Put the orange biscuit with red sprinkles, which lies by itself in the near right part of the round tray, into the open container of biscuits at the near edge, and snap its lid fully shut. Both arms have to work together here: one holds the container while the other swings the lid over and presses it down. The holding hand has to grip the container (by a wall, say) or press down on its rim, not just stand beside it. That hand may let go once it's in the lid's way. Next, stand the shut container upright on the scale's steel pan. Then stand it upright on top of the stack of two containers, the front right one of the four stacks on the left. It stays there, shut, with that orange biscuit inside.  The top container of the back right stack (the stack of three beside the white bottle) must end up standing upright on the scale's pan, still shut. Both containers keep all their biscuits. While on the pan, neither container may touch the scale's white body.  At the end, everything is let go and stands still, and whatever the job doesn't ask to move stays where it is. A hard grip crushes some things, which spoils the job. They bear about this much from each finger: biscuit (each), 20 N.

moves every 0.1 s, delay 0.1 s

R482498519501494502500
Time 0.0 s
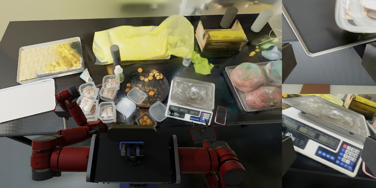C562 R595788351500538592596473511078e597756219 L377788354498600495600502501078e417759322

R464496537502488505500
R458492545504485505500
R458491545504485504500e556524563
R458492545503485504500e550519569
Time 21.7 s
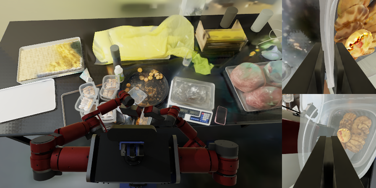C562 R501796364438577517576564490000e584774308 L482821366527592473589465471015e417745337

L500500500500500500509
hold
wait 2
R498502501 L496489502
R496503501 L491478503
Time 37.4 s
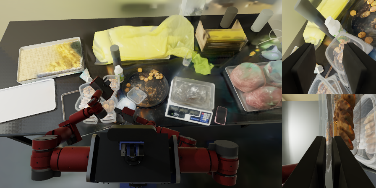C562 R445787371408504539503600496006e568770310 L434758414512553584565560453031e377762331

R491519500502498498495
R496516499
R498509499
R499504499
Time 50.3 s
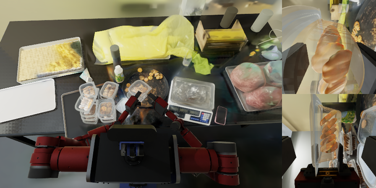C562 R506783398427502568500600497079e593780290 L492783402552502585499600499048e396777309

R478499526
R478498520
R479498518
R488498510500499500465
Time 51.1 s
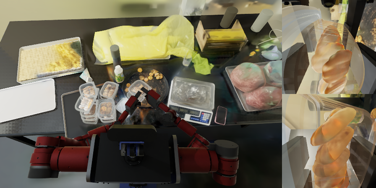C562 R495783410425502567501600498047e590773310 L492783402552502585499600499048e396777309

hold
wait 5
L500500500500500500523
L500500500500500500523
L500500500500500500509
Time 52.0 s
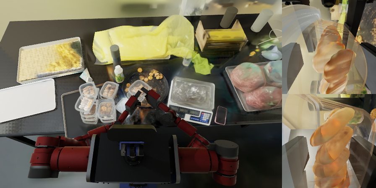C562 R495783410425502567501600498046e590773310 L492783402552502585499600499066e396777309

hold
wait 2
L494500490
L488500479
R520497501498502498500 L488502480
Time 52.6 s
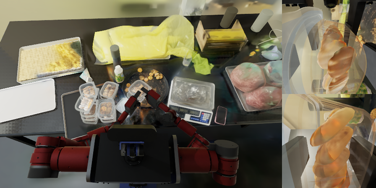C562 R495783410425502567501600498046e590774309 L490782399552501585499600500070e395778306

R541494503497505497500 L491500486e498509473
R549493505495508499500 L493498488e502508472
R548493504495507497500 L492499488
R548492504495506498500 L492498488
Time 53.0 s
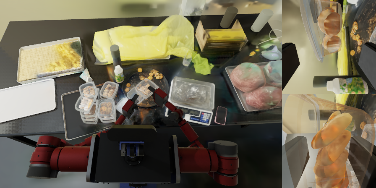C562 R511781411430509571506600493046e586779298 L486781393553501585499600499070e393782296

R548492504496506497500 L492498488
R549492505496507496500 L493499488e499504479
R548493505496506497500 L493499488e501504478
R550497504495507496500 L495500494
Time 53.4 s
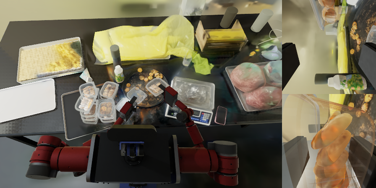C562 R531777413437518576510598485046e589780294 L483780388553501585499600499070e391784290

R554501503493508495500 L499500498
R553502502492508496500
R554502503493509495500
R554502503493509495500e512498503 Le504500494
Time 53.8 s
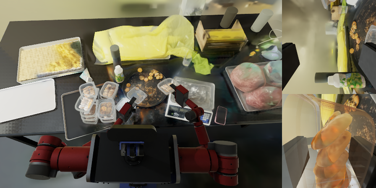C562 R553778414448530580514595473046e596780294 L483780387553501585499600499070e391784287

R553502502492508495500 Le505500493
R553501503493508496500
R554500504493509495500
R554502503492509495500
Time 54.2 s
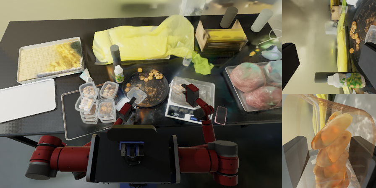C562 R575780415460543581517590460046e603779296 L483780387552501585499600499070e392784286

R553501503493508495500
R543508502495507496500
R533515502496505497500
R517523500497502499500
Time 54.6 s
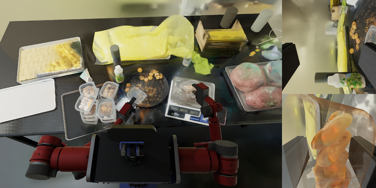C562 R594783416472553580517585450046e609777299 L483780387553502585499600499070e393784285

R505525500 Le504500495
R501520499 Le504500494
R500513499
R500505500
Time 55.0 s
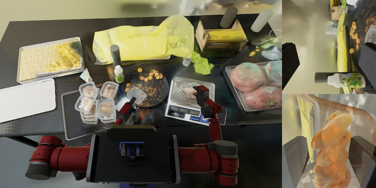C562 R597791416473554580517584448046e610777297 L483780387552502585499600499070e393784284

hold
hold
hold
hold
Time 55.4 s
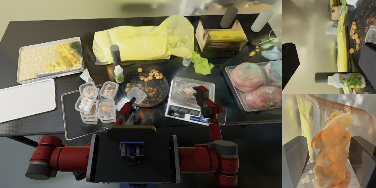C562 R597792416473554580517584448046e610777296 L483780387553502585499600499070e394784284

R500500500500500500514
R500500500500500500514
R500500500500500500505
hold
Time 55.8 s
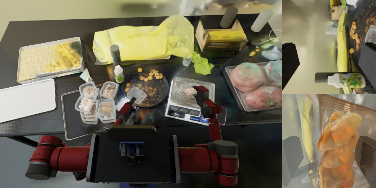C562 R597792416473554580517584448060e610777296 L483780387553501585499600499070e394784284

hold
hold
R501501498500500500514
R502501496500500500514
R503500491
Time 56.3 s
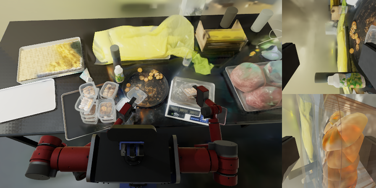C562 R597792415473554580517584448072e610777295 L483780387553501585499600499070e394784284

R504499487
R505498485
R506498485
R507496483
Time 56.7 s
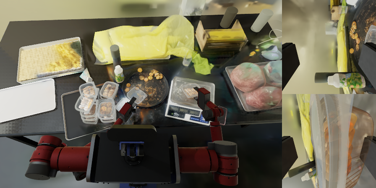C562 R599791410473554580517584449075e611778291 L483780387553501585499600499070e394784284

R508494479
R508488477
R509484476
R509479476
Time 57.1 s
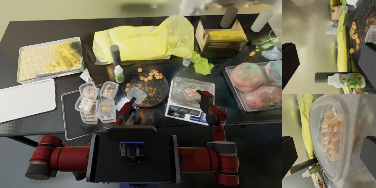C562 R602787401473554580517584448075e614778285 L483780387553501585499600499070e394784284

R509476476
R506486486
R502497497
hold
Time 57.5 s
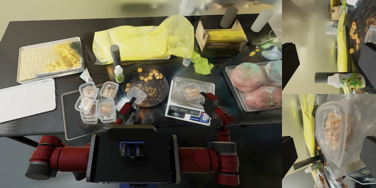C562 R604780394473554580517584448075e617777280 L483780387553501585499600499070e394784284

hold
hold
hold
hold
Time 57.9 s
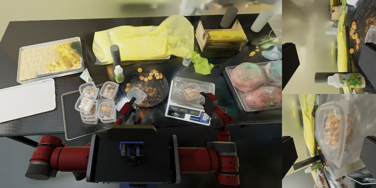C562 R604780394473554580517584448075e617777280 L483780387553501585499600499070e394784284

hold
hold
hold
hold
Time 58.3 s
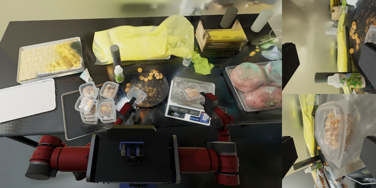C562 R604780394473554580517584448075e617777280 L483780387553501585499600499070e394784284

hold
hold
hold
hold
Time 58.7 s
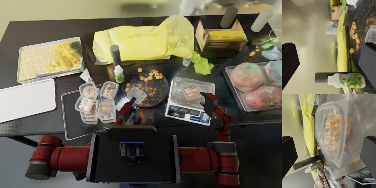C562 R604780394473554580517584448075e617777280 L483780387553501585499600499070e394784284

done
